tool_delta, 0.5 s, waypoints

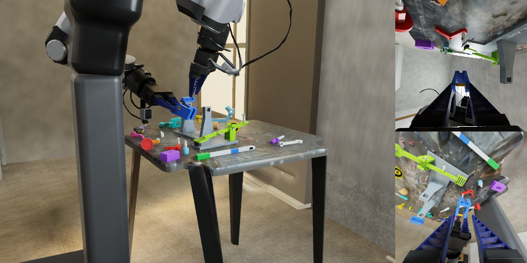R -10 135 1183, -23 95 19, -40 9 -91, 45. L -71 196 1222, 70 45 -55, 59 7 80, 36. Camera 325, 0 22 98, 100 0 0

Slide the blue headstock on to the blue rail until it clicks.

R447473528542489454500 L523565392505530553464
